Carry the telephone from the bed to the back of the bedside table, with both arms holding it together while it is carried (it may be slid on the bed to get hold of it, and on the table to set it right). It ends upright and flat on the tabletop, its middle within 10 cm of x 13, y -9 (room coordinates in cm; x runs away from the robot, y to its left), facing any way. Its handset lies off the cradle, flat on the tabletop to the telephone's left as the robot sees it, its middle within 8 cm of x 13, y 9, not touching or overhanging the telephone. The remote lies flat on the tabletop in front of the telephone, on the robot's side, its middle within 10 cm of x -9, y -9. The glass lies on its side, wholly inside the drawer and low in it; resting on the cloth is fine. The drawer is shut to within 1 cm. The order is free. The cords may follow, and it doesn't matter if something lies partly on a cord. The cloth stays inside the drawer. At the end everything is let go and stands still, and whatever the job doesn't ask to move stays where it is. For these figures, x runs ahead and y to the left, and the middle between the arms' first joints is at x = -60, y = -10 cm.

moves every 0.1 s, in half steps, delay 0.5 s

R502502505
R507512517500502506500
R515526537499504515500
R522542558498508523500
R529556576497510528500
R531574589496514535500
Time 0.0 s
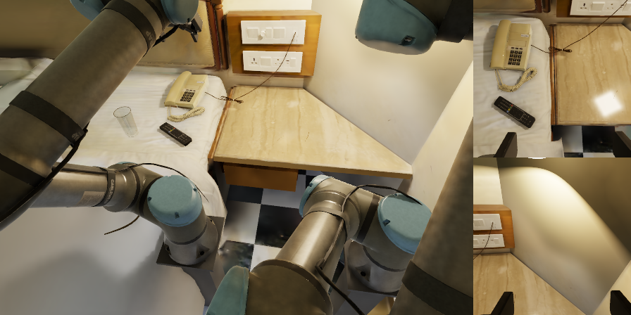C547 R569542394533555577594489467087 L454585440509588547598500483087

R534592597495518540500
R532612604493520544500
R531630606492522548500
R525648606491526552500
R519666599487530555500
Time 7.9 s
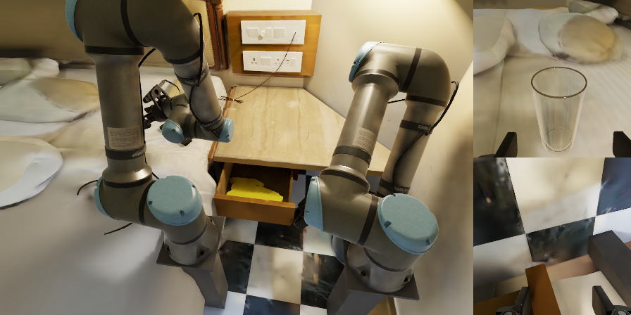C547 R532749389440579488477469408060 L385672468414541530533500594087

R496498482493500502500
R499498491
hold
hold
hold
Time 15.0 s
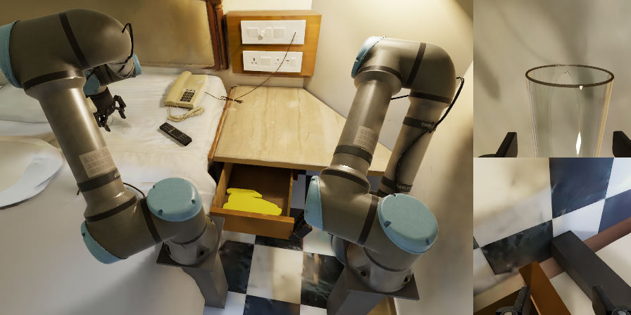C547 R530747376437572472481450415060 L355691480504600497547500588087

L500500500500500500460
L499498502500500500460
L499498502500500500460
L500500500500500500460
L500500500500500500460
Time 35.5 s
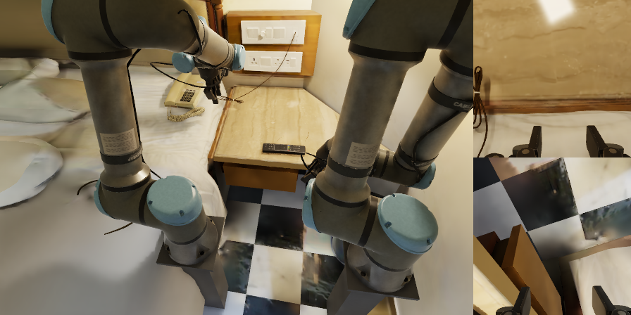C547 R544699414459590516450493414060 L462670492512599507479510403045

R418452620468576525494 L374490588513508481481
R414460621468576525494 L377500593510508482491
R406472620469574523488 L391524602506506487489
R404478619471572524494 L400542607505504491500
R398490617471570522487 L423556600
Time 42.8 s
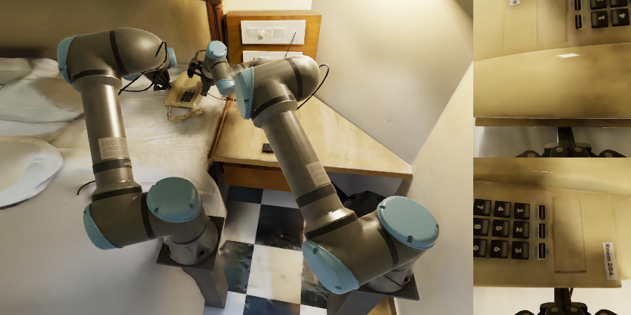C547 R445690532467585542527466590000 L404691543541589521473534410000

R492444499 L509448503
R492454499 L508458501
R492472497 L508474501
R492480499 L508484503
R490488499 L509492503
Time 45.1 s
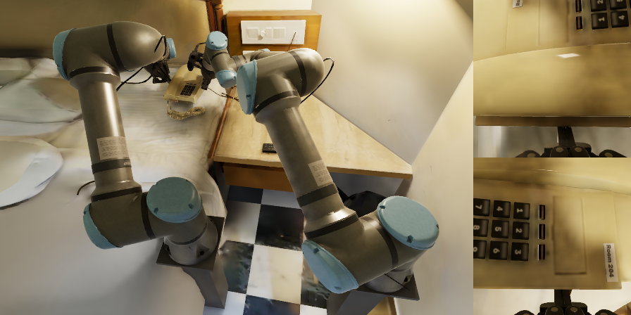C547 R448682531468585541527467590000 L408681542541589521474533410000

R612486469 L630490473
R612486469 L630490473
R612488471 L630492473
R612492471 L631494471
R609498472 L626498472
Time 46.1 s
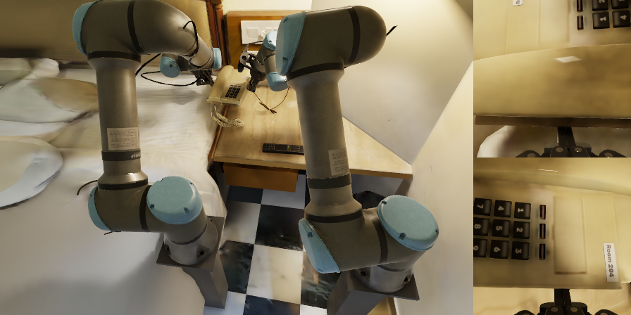C547 R500680519468585541527467590000 L460680530540589521474533410000

R598524473 L615524472
R596526472 L615532472
R588528478 L606534475
R581528481502500501500 L598534479
R558532490 L574534488
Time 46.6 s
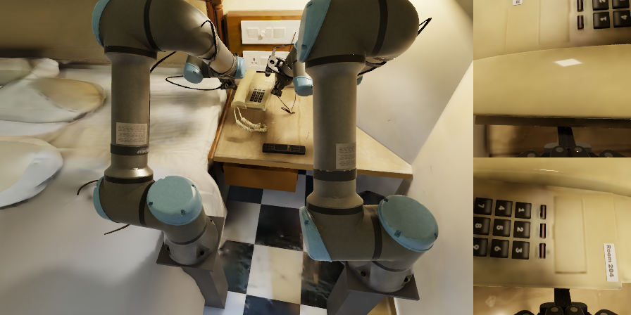C547 R526683512467585541527467590000 L486683524541589521473534410000

R539538497 L559536495
R518542508 L535538508
R509544516 L526540515
R500540517 L518536517
R499536516 L516532516
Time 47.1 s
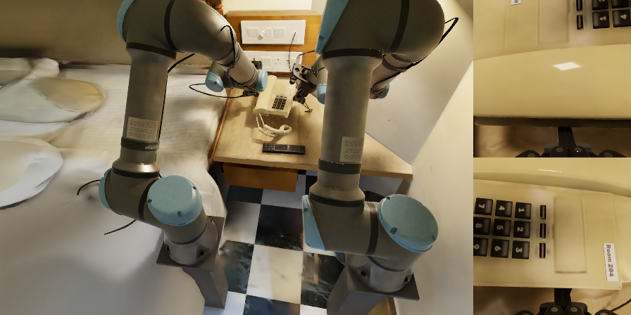C547 R548690507468585542527466590000 L508691519541589521473534410000

R496526511 L513522511
R497520509 L511516510
R495514507 L510510508
R495512507 L510510508
R494508504 L507504505
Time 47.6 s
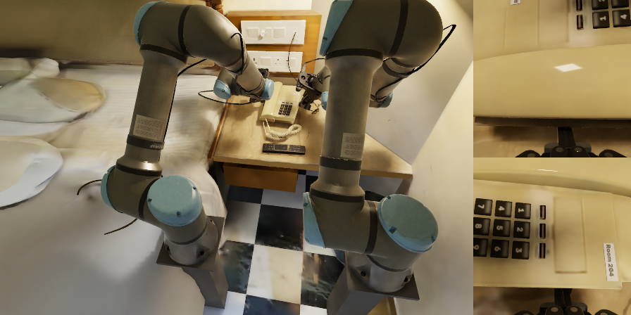C547 R554699509468585542528466590000 L514699521541589521473533410000

R493502502 L506500502
R493500502 L506496500
R493498502 L506496500
R493498502 L506496500
R494498500 L506496500
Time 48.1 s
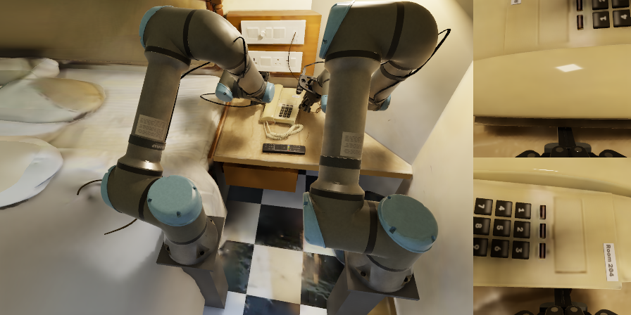C547 R555704511468585542528466590000 L514704523541589520472533410000

R494498500 L506496500
R492498499 L506496500
R492498499 L506496500
R494498500 L506496500
R494498500 L506496500
R492498499 L506496500
R492498499 L506496500
R496500499 L504496501
R501500498 L499498502
R503502497 L494500504
R508504494 L490500505
R510504495 L487502506
R512504496 L490502505
R507502498 L492502504
R503502497 L497500503
hold
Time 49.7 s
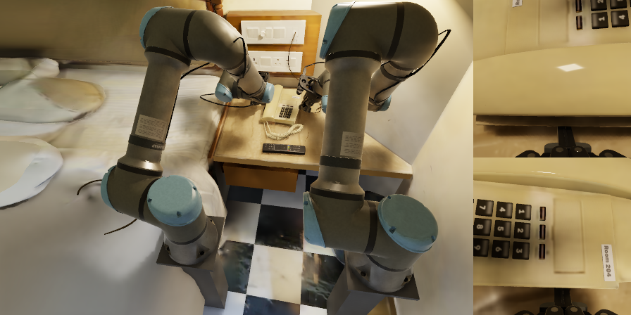C547 R555704511467585542527466590000 L514705523541589520472534410000

hold
hold
hold
R503488499 L497486501
R507474498 L496472501
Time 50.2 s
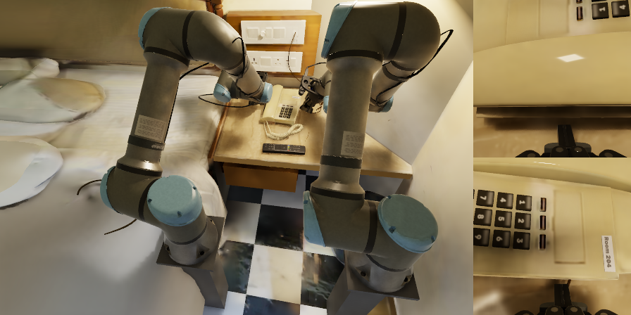C547 R557705511467585542527466590000 L513705524542589520472534410000

R515444493 L494436500500496500500
R519422488 L492410499498492499500
R521416452 L498406489492466499514
R517428421 L505418480485444501512
R513446382 L515440469478424501525
R512454369 L517454468478420501512
R509460357 L521470463477418500525
R509460357 L521474463478418501513
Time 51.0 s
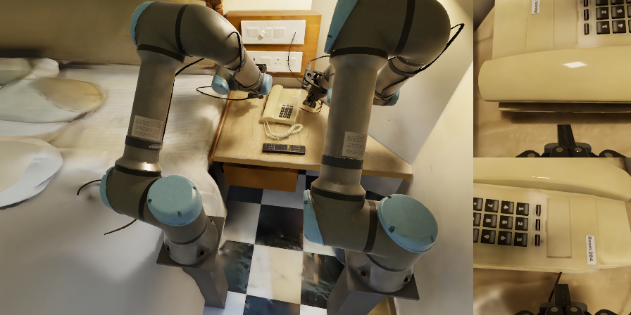C547 R559695508467585542527466590000 L511694524541589521476533408000

R509462357 L523476464477418500525
R509462357 L523476465478418501514
R506468377 L523476465477418500525
R505472394 L523474465478418501514
R504482427 L521478469480426502521
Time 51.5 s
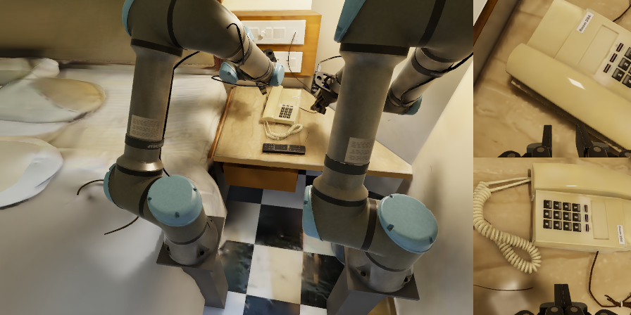C547 R562683480467585542527466590000 L514683517525593526533517407031

R504486444 L520480473483436500510
R503494473 L513484481487456500513
R502496488 L510486484492468499500
L506492494497486501500
L505494498500494500500
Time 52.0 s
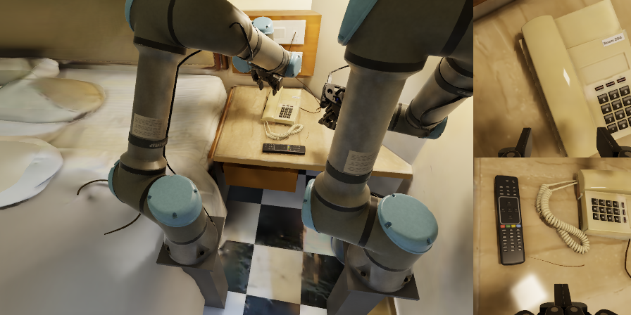C547 R563676452467585542527466590000 L519678509509598519584503445064

L504496501
hold
hold
hold
L504504508
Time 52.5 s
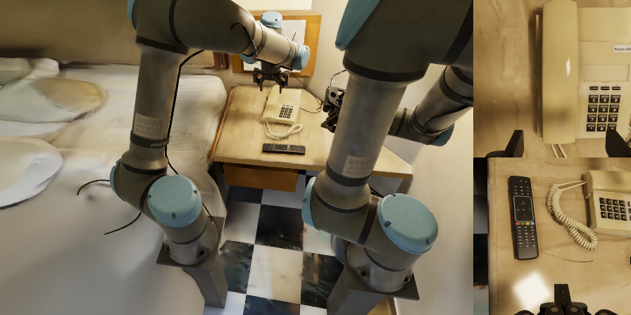C547 R564675447467585542527466590000 L521676505504599513596500472077

L505512516
L510534537
L511552553
L512558557
L510556552
L507546536
L506542525
L502538513
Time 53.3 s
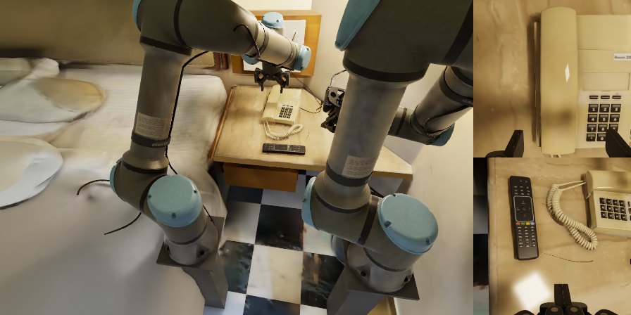C547 R564675447467585542527466590000 L523679509504599513596500471077

L501540511
L500536506
L501530504
L499518502
L499508502
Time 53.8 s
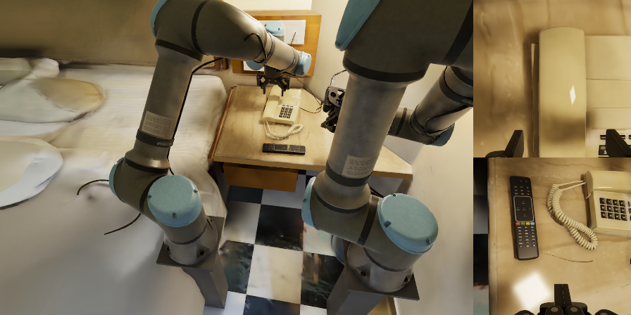C547 R564675447467585542527466590000 L525690518504599513596500471077

hold
L497504501
hold
hold
hold
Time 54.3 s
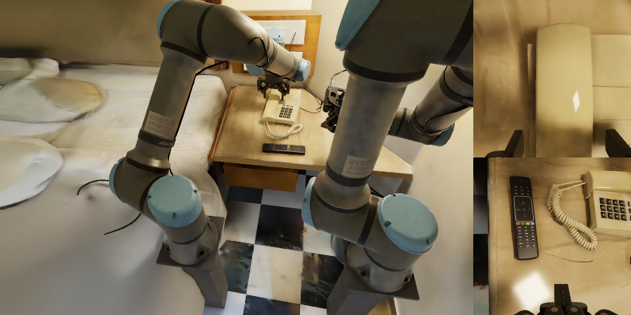C547 R564675447467585542527466590000 L525696519504599513596500471077

hold
L500500500500502500460
L500500500500502500460
L500500500500500500460
L500500500500500500460
L500500500500500500460
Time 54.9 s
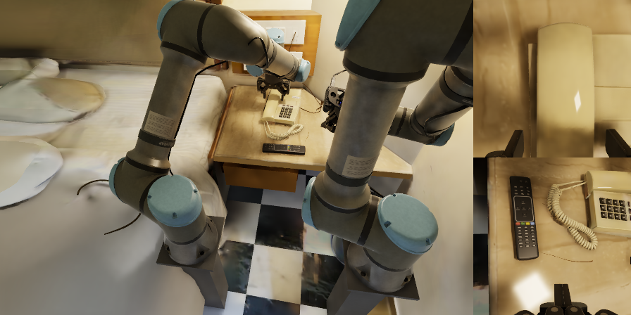C547 R564675447467585542527466590000 L525697519504599513596500471077

L500500500500500500460
L500500500500500500460
hold
hold
hold
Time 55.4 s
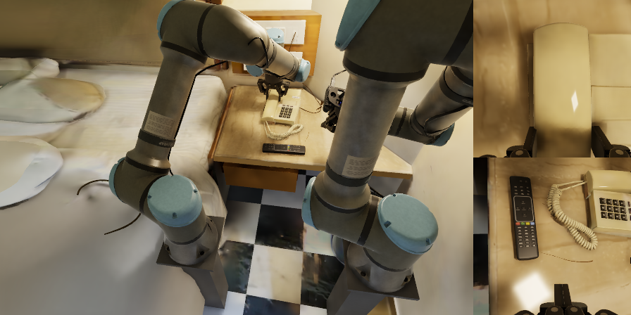C547 R564675447467585542527466590000 L525697519504599513596500471053

hold
L498490499
L497480501
L491456501
L488438504
L459442507496500501490
L437458512493500502490
L402482515489500502490
L388492518486500504490
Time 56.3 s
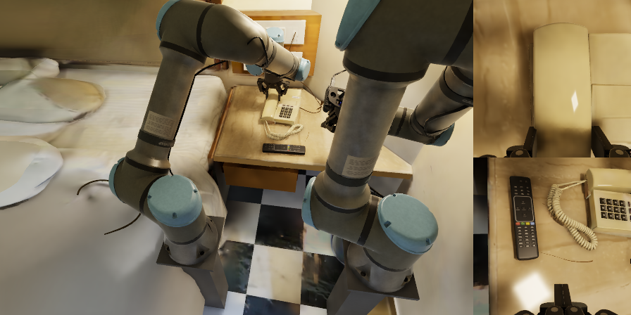C547 R564675447467585542527466590000 L525695519504599513596500471053

L393508516486500504490
L411518514488500504490
L447540507493500502490
L468554506
L493552502
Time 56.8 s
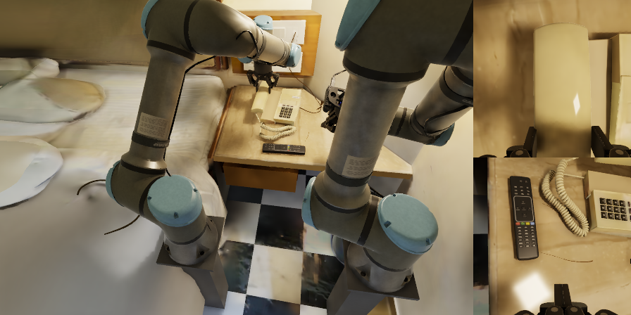C547 R564675447467585542527466590000 L511687521502600507596500471053

L496540499
L501518498
L501508498
hold
hold
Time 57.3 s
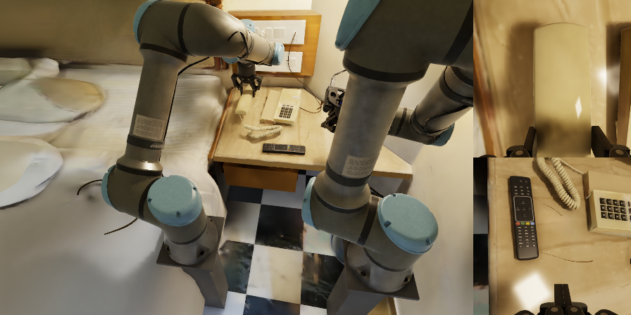C547 R564675447467585542527466590000 L496694524500600501596500471053

L500506500
L500512500
L500520500
L501522498
L501520498
L501518498
L500512500
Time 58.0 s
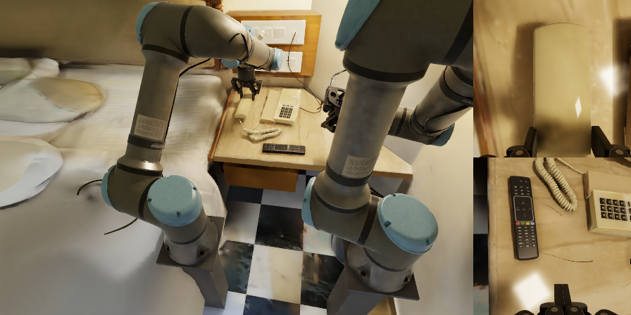C547 R564675447467585542527466590000 L495698524500600501596500471053

L500506500
hold
hold
L502500501500500500522
L502500501500500500522
